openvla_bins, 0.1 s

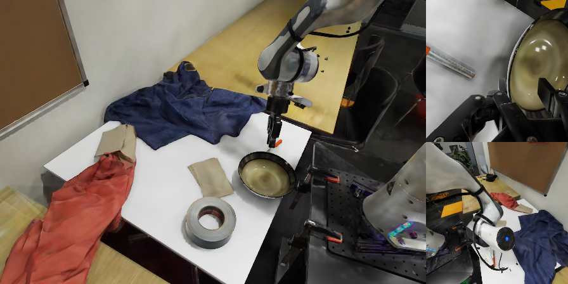R 209 4 935, -11 96 25, -7 25 -97, 42. Camera 731, 9 -72 -69

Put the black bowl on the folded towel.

129 128 129 127 128 128 122
